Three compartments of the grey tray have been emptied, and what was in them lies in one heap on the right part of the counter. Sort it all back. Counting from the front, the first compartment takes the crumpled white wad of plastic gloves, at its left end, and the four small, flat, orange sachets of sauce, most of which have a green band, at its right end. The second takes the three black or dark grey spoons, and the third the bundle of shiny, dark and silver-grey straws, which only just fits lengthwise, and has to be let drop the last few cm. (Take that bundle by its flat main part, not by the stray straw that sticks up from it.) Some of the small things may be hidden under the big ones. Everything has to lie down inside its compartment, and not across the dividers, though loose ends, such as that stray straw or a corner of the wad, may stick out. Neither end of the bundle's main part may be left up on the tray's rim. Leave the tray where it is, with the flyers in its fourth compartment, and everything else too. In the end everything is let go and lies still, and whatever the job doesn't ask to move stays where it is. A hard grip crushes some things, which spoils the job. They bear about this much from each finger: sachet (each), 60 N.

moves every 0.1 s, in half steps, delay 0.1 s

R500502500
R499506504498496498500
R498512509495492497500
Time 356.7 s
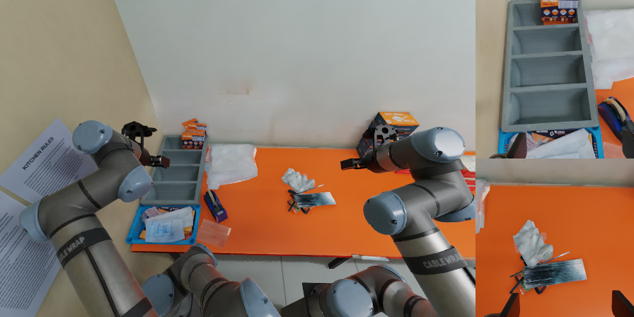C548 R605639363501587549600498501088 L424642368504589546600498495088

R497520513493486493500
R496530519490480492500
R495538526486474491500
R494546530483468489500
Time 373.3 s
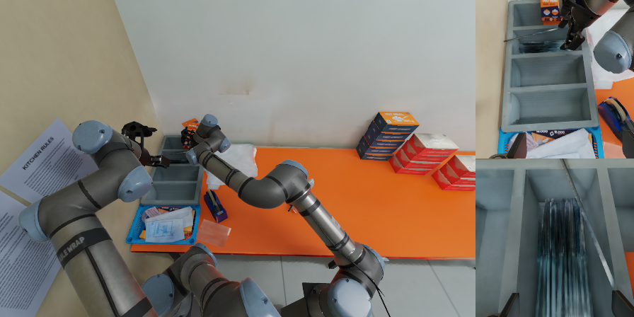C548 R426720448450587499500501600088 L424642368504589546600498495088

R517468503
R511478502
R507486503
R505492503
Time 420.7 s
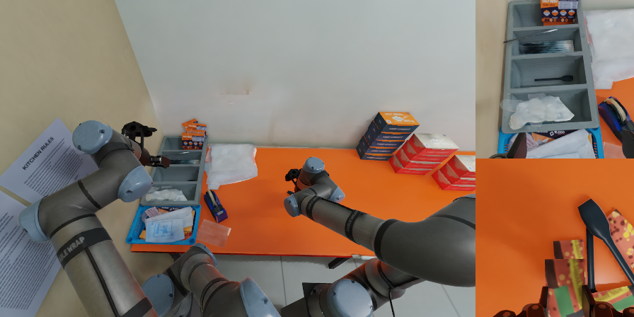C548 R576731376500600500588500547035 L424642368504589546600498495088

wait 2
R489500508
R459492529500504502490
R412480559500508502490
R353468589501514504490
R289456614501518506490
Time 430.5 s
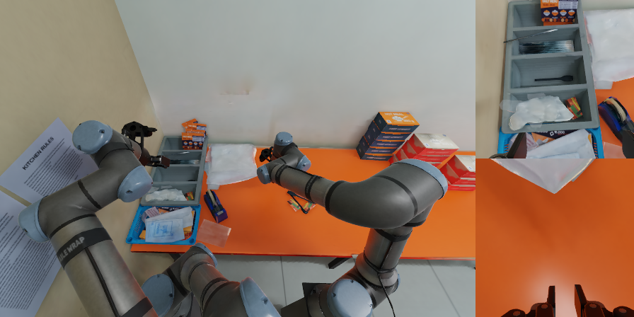C548 R556727407500600499564501577022 L424642368504589546600498495088

R699530402500470500500
R680530402500472500500
R653526408500476500500
R621522420500480500500
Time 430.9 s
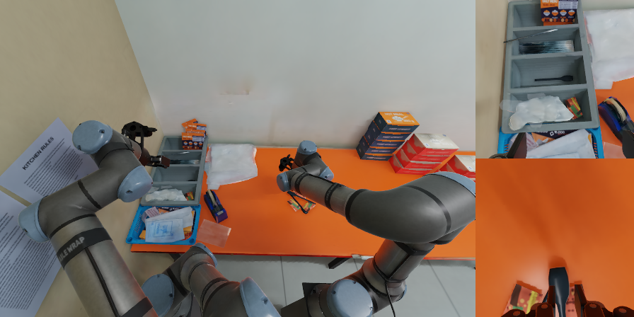C548 R577730398500600499555501583022 L424642368504589546600498495088

R588518439500486500500
R555512460500490500500
R532508475
R516504487
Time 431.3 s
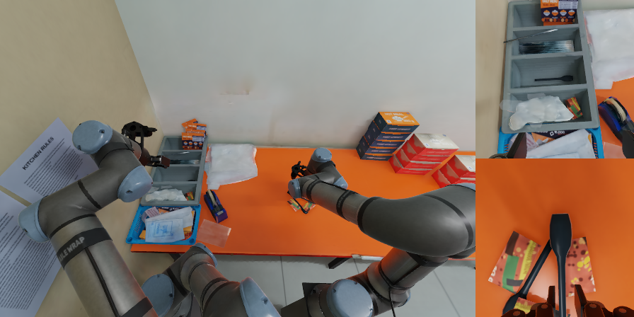C548 R589732390500600499549501587022 L424642368504589546600498495088

R507502493
R504502497
hold
hold
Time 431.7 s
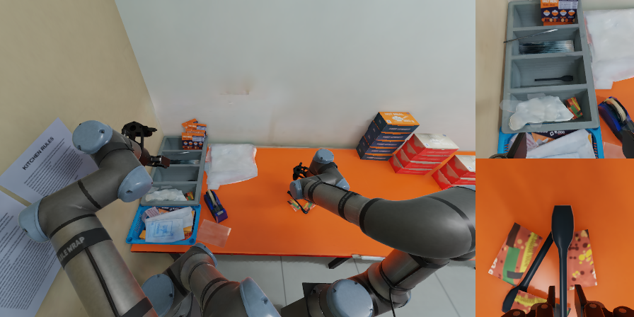C548 R590733389500600499548501588022 L424642368504589546600498495088

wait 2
R500512500
R502524500
R502536500
R502542498
R502536498
R502530498
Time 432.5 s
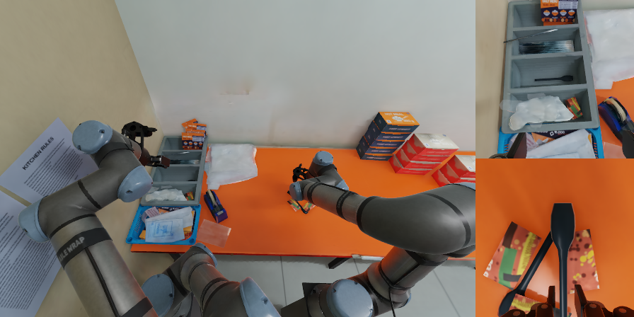C548 R590736389500600499548501588022 L424642368504589546600498495088

R500526500
R500520500
R500516500
R500512500
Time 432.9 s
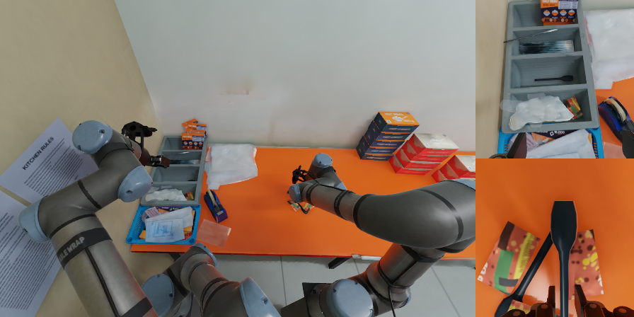C548 R590739389500600499548501588022 L424642368504589546600498495088

R500508500
R500506500
hold
R500502500500500500478
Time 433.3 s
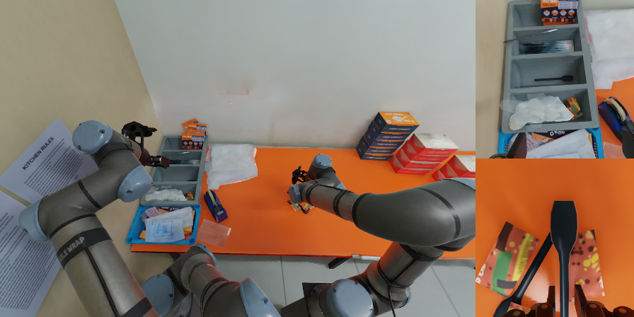C548 R590740389500600499548501588022 L424642368504589546600498495088

R500502498500500500478
R500500498500500500478
hold
R500500498500500500486
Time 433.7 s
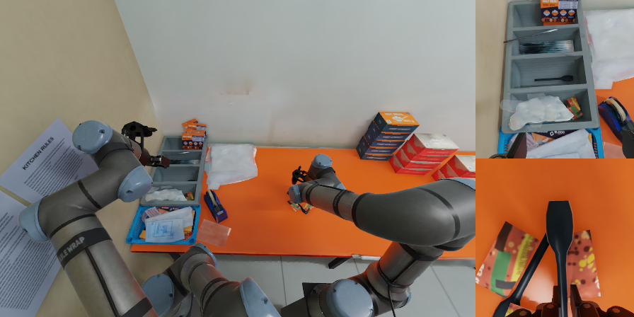C548 R590740389500600500548501588011 L424642368504589546600498495088

R500500500500500500493
R500500500500500500493
R500500500500500500493
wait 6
R500498500
hold
R500486500
R500474500
R498464502
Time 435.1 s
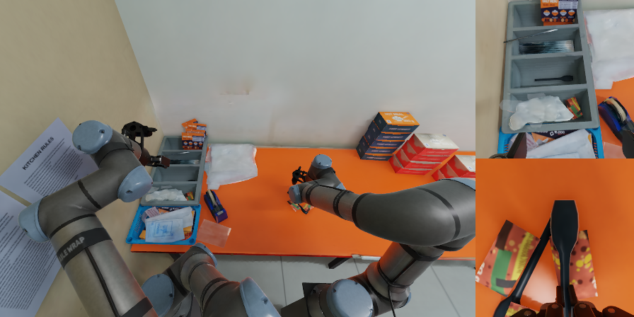C548 R591740388500600499548501588007 L424642368504589546600498495088

R499454504
R499450504
R499448504
R499460504
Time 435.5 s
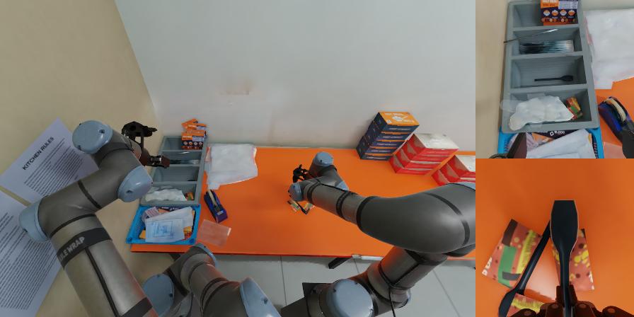C548 R591735388500600499548501588007 L424642368504589546600498495088

R498472502
R498482502
R498490502
R499494504
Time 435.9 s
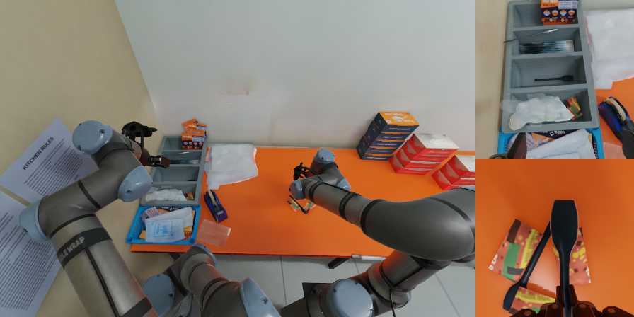C548 R591732388500600499548501588007 L424642368504589546600498495088

R499496504
R499496504
hold
hold
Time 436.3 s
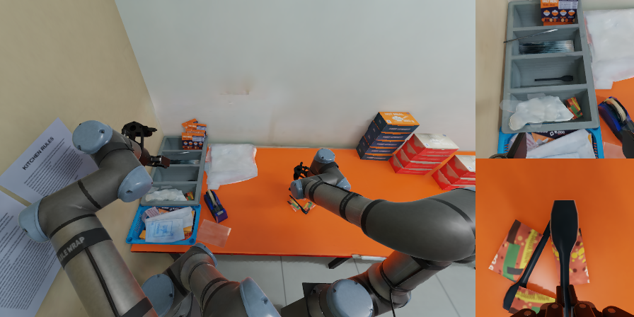C548 R590731389500600499548501588007 L424642368504589546600498495088

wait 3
R491500506
R467494529500496502493
R429484563503492505493
R380476600506488507493
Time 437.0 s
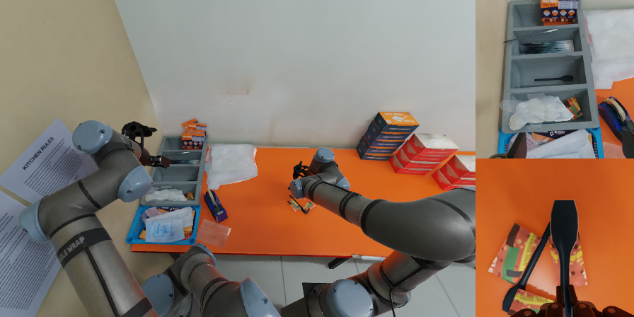C548 R588730391499600500547500588007 L424642368504589546600498495088

R325466634506484511493
R267458660509478514493
R304466628507482513493
R262462634507480515493
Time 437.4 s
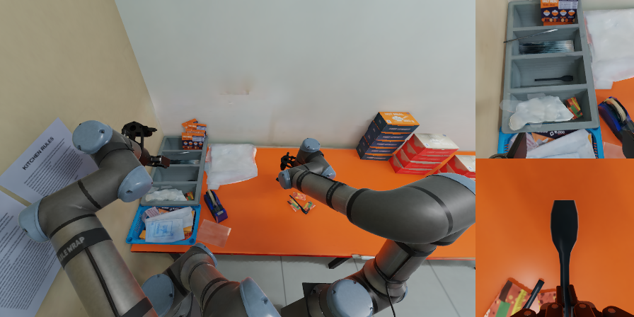C548 R571726405495600503542500591007 L424642368504589546600498495088

R321474594504484511493
R268470602505480515493
R209466604506476517493
R254472583505480515493
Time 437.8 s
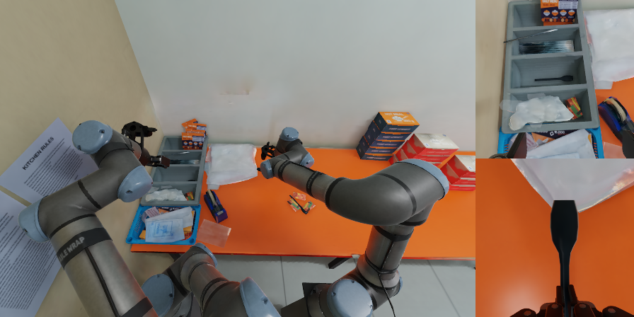C548 R541722421488599505534499594007 L424642368504589546600498495088

R201468575506476517493
R275478548503482514493
R224476540503478516493
R291484524502484512493
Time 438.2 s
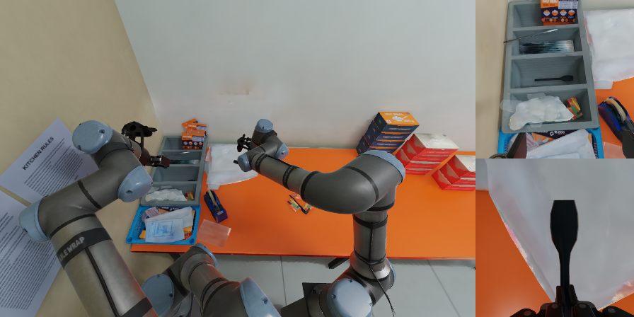C548 R509718429481598506525499597007 L424642368504589546600498495088

R233480511503480516493
R296488503500484512493
R245484489501480514493
R212484469499476516493
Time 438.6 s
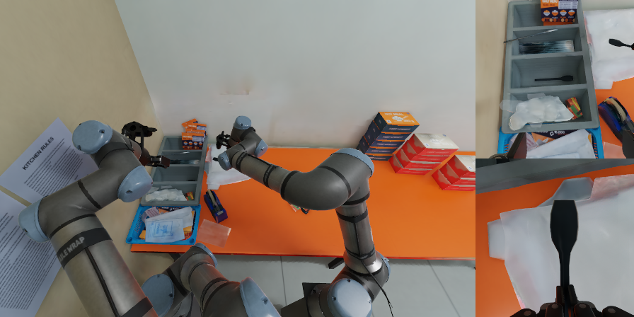C548 R480715431475597506517499598007 L424642368504589546600498495088

R263488469501480514493
R245488452499478515493
R250492436499480515493
R257492427499480515493
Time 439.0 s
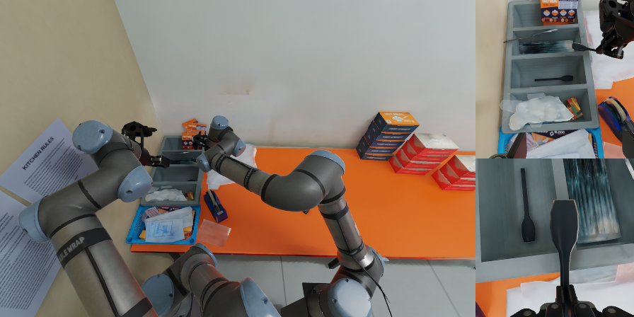C548 R453713428469595504509499600007 L424642368504589546600498495088

R285496425498482513493
R334498438498486511493
R393502456497490507493
R438504474499494504493
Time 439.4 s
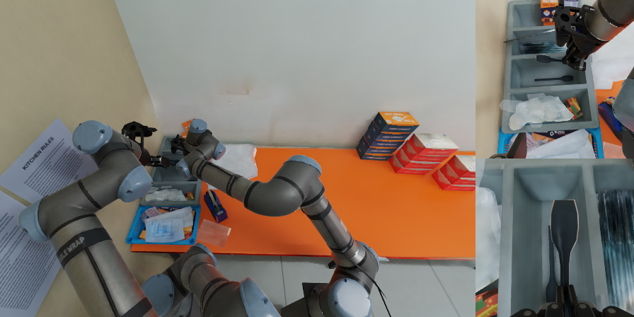C548 R425711419463593500501500600007 L424642368504589546600498495088

R469506486
R486506493
R493506495
R498506498
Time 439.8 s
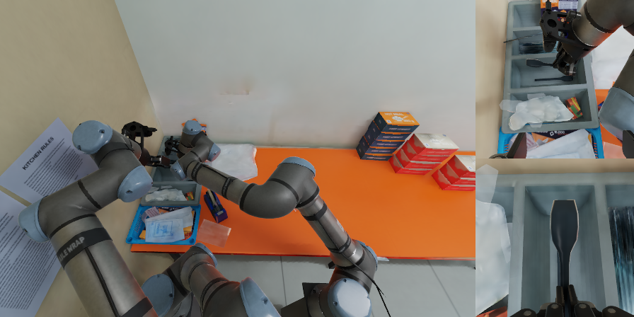C548 R421711417462593500500500600007 L424642368504589546600498495088

R498506498
R500504500
hold
hold
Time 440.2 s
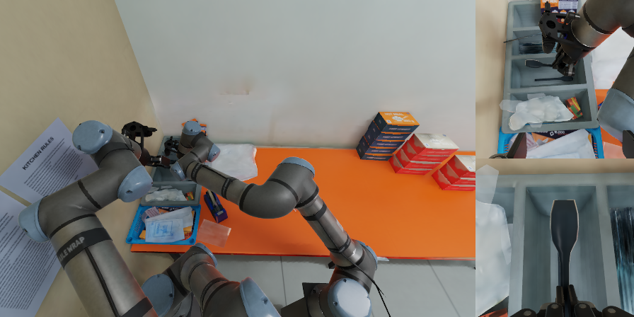C548 R420712417462593500500500600007 L424642368504589546600498495088

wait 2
R502512500
R502524500
R502536500
R500544500
R500548502
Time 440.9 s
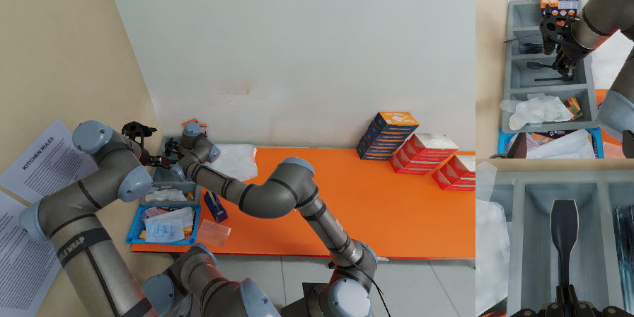C548 R421715417462593500500500600007 L424642368504589546600498495088

R500550502
R500546502
R500546500
R502546500
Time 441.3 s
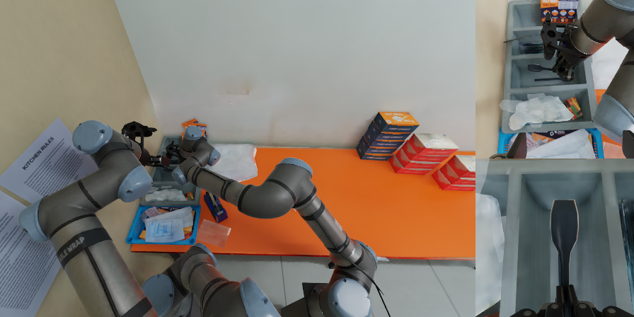C548 R420720417462593500500500600007 L424642368504589546600498495088

R502548500
R502550500
R500550500
R500550500
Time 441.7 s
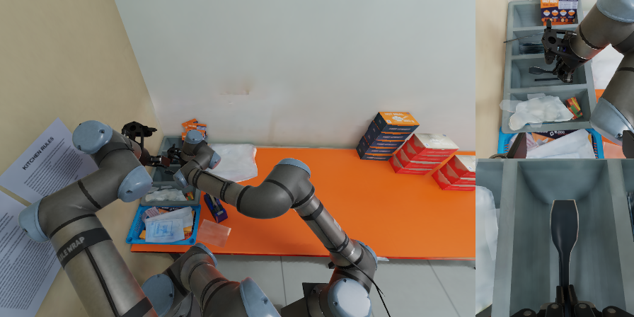C548 R421725417462593500500500600007 L424642368504589546600498495088

R500546500
R502538500
R502532500
R502524500
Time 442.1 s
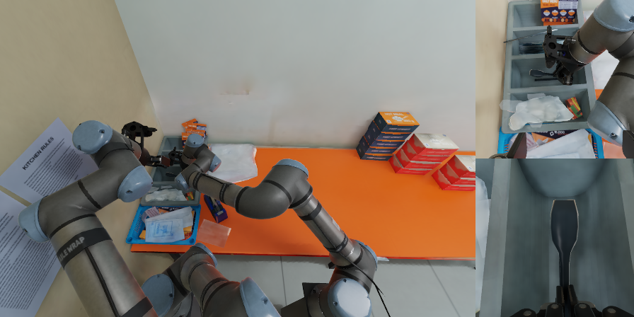C548 R421731417462593500500500600007 L424642368504589546600498495088

R500518500
R500512502500500498514
R500506502500500498507
R500504502500500500507
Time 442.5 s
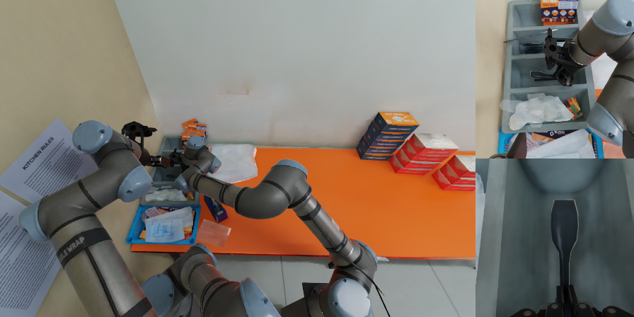C548 R421733417462593499500501600007 L424642368504589546600498495088

R500500502500500500507
R504488501
R506476501
R508464500
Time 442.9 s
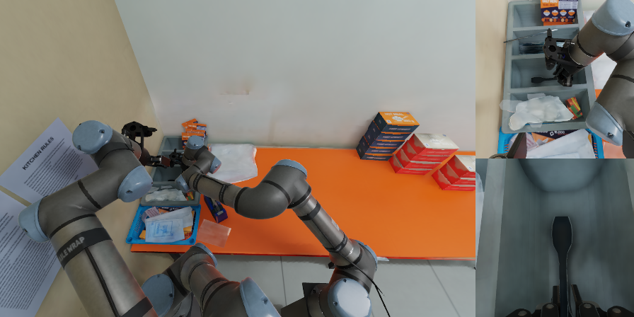C548 R421734417463593499500501600014 L424642368504589546600498495088

R512454500
R512446500
R514446499
R512456500
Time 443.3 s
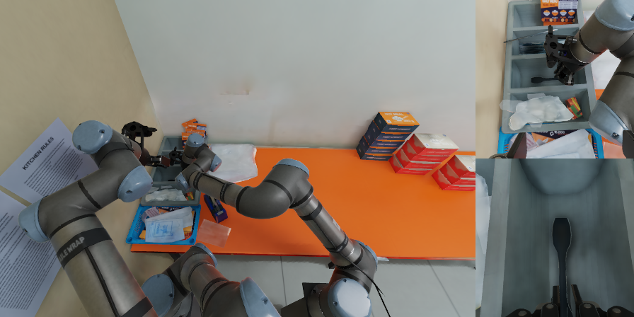C548 R422729417463593499500501600014 L424642368504589546600498495088

R512456500500500500540
R512456500500500500540
R513452502500500500540
R513448502500500500540
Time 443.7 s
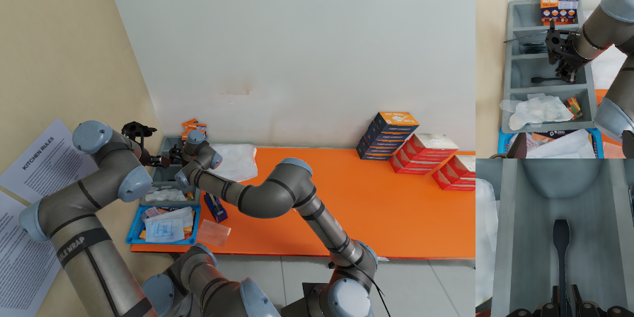C548 R423724417463593499500501600024 L424642368504589546600498495088

R511456502500500500530
R506466501500500502516
R504476501
R502484502
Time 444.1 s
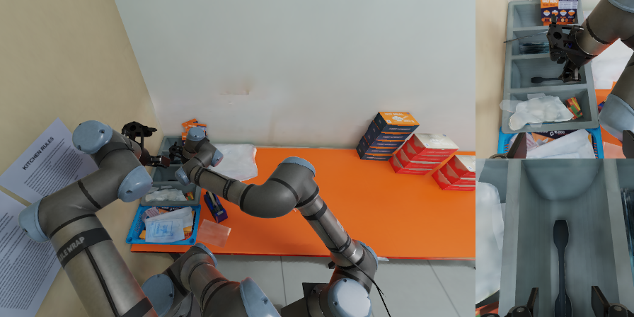C548 R424721417463593499500501600054 L424642368504589546600498495088

R502488500
R502492500
R502492500
R500494500
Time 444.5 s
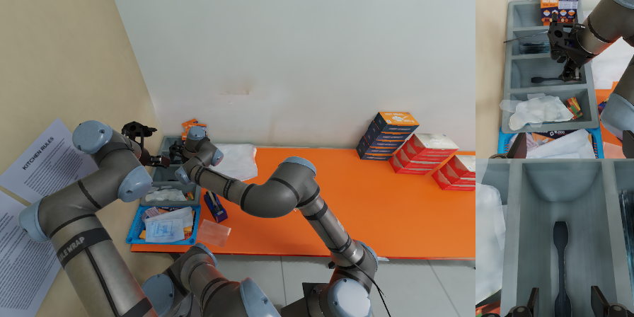C548 R424719417463593499500501600054 L424642368504589546600498495088

hold
hold
hold
hold
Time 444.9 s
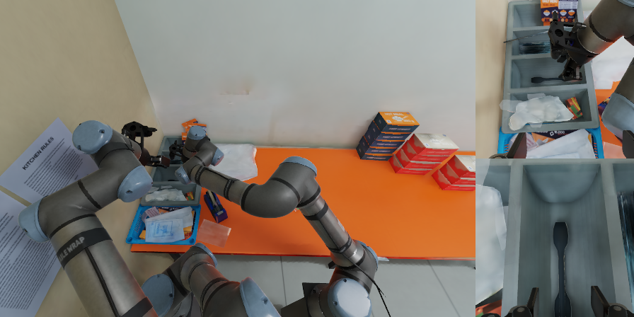C548 R425719417462593499500501600054 L424642368504589546600498495088

hold
R505502503500502498500
R520502508498508498500
R544500518495518497500
R577500529491530496500
R612500538488544492500
R646500546484556491500
R679502549482568489500
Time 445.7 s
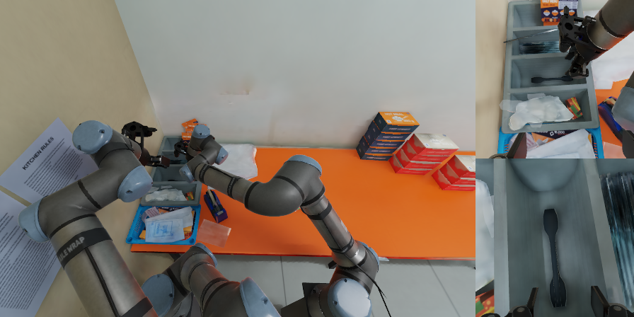C548 R434719421464593501514504599054 L424642368504589546600498495088

R710502547480578490500
R737504544477588488500
R762506534477598488500
R706506521482578491500
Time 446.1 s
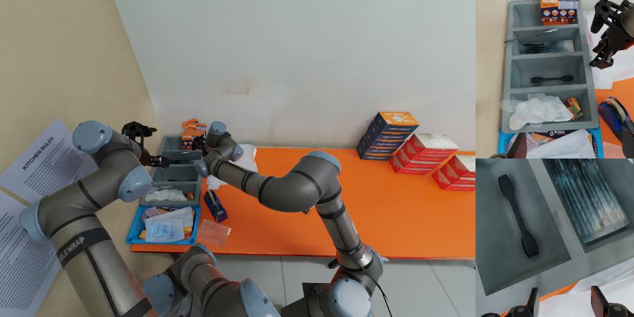C548 R460719427469595503546512588054 L424642368504589546600498495088

R721508512482584489500
R737510499480590490500
R770514484477602488500
R719512482482582491500
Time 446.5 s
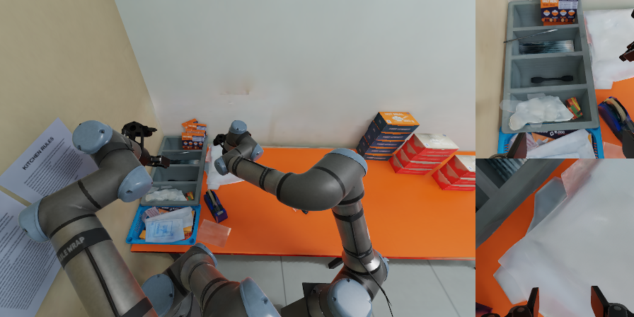C548 R488720428475597506575515564054 L424642368504589546600498495088

R734514469482588491500
R745518452482594491500
R770522433482606489500
R716520440486586491500
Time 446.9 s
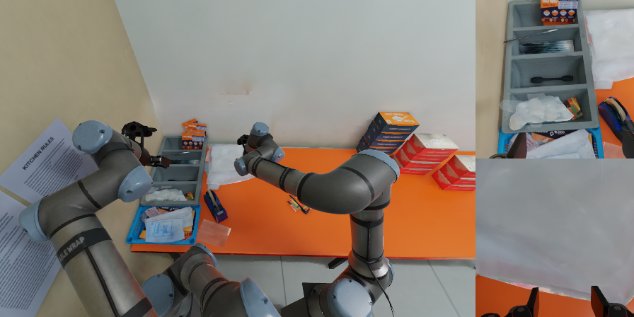C548 R517721424481598506594516530054 L424642368504589546600498495088

R723522424484590491500
R726526407486594491500
R740530388484602491500
R689526406488580492500
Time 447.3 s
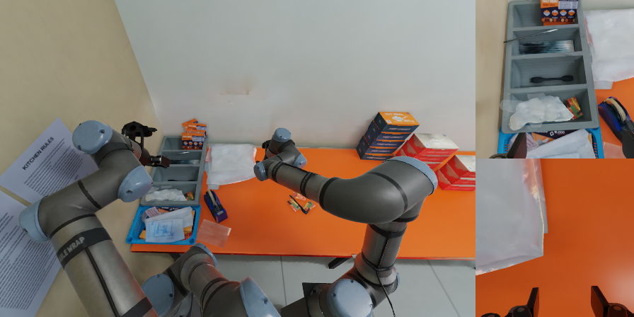C548 R545724415488599506599513491054 L424642368504589546600498495088

R687528395488582492500
R681530386488582492500
R684534373488586490500
R681534365490586490500
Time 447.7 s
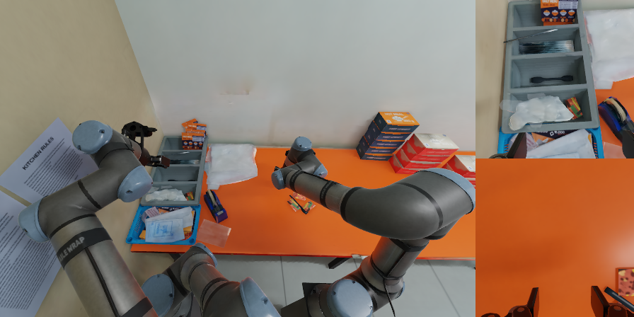C548 R568727402493600504590508457054 L424642368504589546600498495088

R666534364490582490500
R645532372492574491500
R620530386493564493500
R593524406495552495500
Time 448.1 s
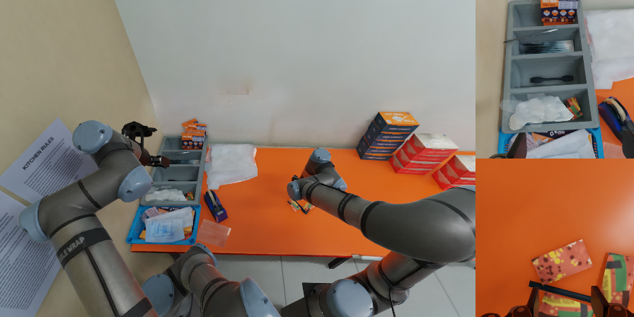C548 R586730388497600502573504432054 L424642368504589546600498495088

R566518432495538495500
R542512455497524496500
R523508475498514498500
R513504485500506498500
